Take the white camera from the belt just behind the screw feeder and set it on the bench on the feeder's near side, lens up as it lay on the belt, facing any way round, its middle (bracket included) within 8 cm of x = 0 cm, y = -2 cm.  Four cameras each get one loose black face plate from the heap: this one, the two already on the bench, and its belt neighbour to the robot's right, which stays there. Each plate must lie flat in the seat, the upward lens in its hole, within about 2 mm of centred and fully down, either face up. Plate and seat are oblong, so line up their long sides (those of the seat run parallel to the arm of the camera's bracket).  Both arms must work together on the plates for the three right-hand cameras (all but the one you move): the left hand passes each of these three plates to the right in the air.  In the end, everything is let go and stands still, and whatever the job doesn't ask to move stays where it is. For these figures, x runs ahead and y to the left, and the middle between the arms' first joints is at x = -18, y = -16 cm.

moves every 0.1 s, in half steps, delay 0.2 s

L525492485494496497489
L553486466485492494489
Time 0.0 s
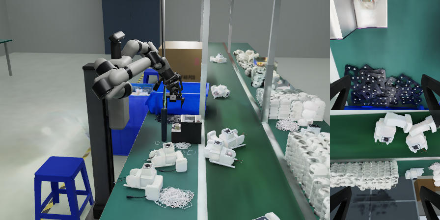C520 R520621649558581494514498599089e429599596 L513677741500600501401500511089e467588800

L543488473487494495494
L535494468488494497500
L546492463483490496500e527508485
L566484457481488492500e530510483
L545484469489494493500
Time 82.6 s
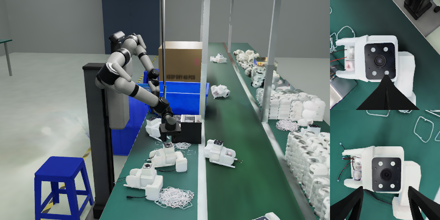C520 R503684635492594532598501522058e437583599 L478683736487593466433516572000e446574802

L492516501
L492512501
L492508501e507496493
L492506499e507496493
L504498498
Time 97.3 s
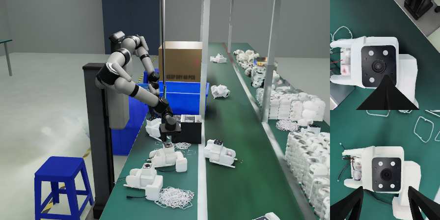C520 R503684635492594532598501522058e437583599 L478687735486593466433516572000e451576801

L502482480
L504486479
L507496487
L505502491
L501502494
L500502496500500500540
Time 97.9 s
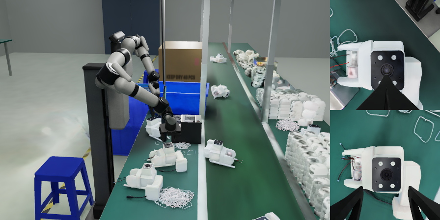C520 R503684635492594532598501522058e437583599 L479685731486593466433516572000e451576801

L500502500500500500540
L500500500500500500540
L498500498500500500528
L498500500500500500515
L500500500500500500506
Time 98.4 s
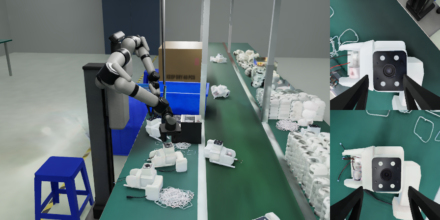C520 R503684635492594532598501522058e437583599 L479686731486593466433516572052e452576801

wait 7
L500502500
hold
L500504500
L500506500
L502506500
L504508502
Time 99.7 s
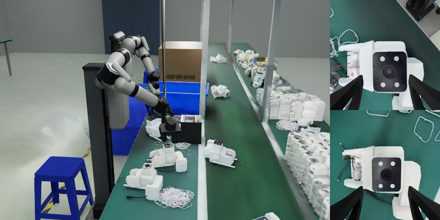C520 R503684635492594532598501522058e437583599 L479686730486593466433516572057e453577801

L506506501
L506506501
L506504503
L506504503
L506502501e507494493
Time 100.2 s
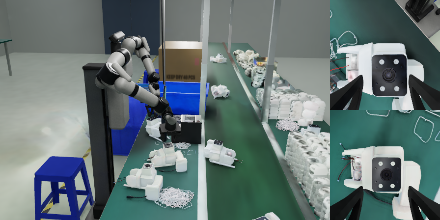C520 R503684635492594532598501522058e437583599 L478687730485593466433516572057e454577801

L506502501e507494493
L506500501
L508500503
L506500503
L502500502
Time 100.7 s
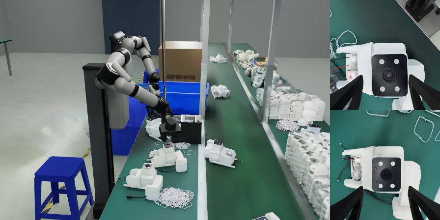C520 R503684635492594532598501522058e437583599 L479687730486593466433516572057e455577800

hold
hold
hold
hold
hold
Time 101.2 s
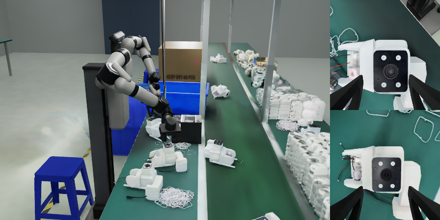C520 R503684635492594532598501522058e437583599 L480687731487593466433517572057e455577800

hold
hold
L498500500500500500505
L498500500500500500505
hold
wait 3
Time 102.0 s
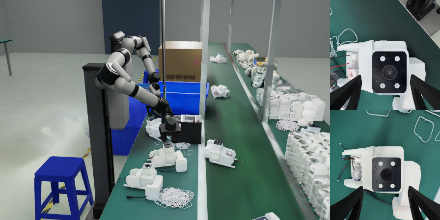C520 R503684635492594532598501522058e437583599 L479687731486593466433516572061e453576800

L505476510504490502500
L510454519506482501500
L530450533508476501500
L545462543510474501500
L555464544510476501500
L556476548510476501495
L558492556510474501495
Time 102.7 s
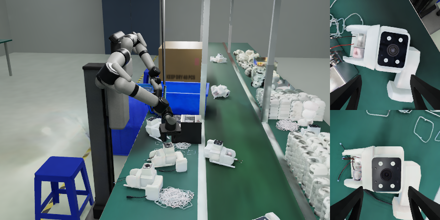C520 R503684635492594532598501522058e437583599 L487677737491595469420511559061e446571801

L552500555510474503500
L550506551510476503500
L548514549508478503500
L548520551508478503500
L527514529504486504500
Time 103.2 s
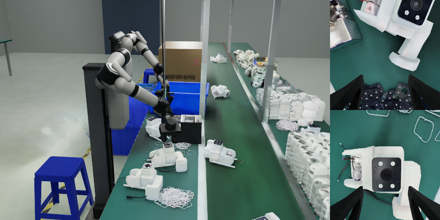C520 R503684635492594532598501522058e437583599 L501677751497597476409507540056e446570801

L527514529504486504500
L538518538506480503500
L552520553508476503500
L529514527504488504500
L527516527504488504500
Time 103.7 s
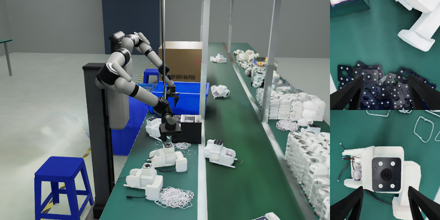C520 R503684635492594532598501522058e437583599 L511681762499598481403504524056e451572801

L536520536506482503500
L550522551508476503500
L527514527504486504500
L527516525504486504500
L536520536505480506500
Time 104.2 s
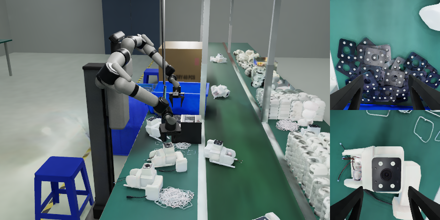C520 R503684635492594532598501522058e437583599 L521684772501599487401502510056e457576800

L550524549506476503500
L525516525504486504500
L523522522504486504500
L534528531504480504500
L538532538506478503500
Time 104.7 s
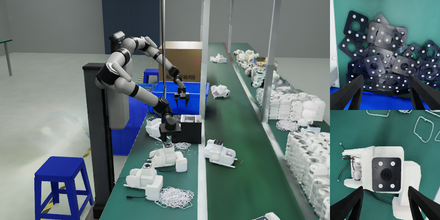C520 R503684635492594532598501522058e437583599 L530688780501600492400501495056e463580799

L518524518502488504500
L508528503502490504500
L506532501502488504500
L506534501502488504500
L506528499502490502500
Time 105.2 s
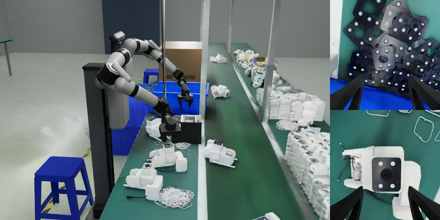C520 R503684635492594532598501522058e437583599 L535695787500600498402500481056e469585797

L506520499502492500500
L504518498
L502516498500496500500
L500514498500494502500
L502512496
